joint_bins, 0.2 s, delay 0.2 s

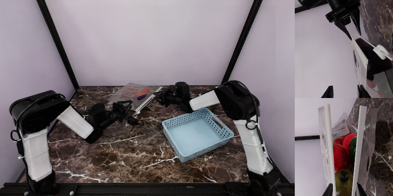R joints 34 131 79 37 -26 83, 493 -34 111, 55 81 -23, -14 -19 -97, 30. L joints -37 109 34 75 5 103, 370 106 152, 75 -66 -1, 14 17 -97, 30. Camera -180 8 658, 77 1 -64, 0 -100 -1

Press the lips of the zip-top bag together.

128 128 128 128 128 128 47 128 130 131 128 128 128 77
